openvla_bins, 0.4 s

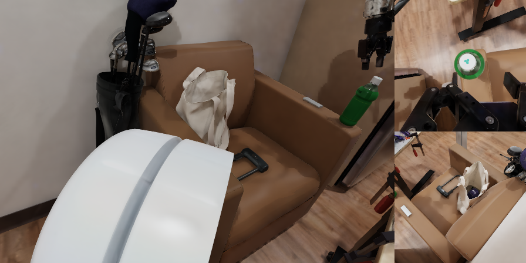R 636 -234 815, 12 94 33, -92 22 -32, 71. Camera 482, 9 -79 -60

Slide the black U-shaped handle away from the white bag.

55 138 125 128 127 128 205
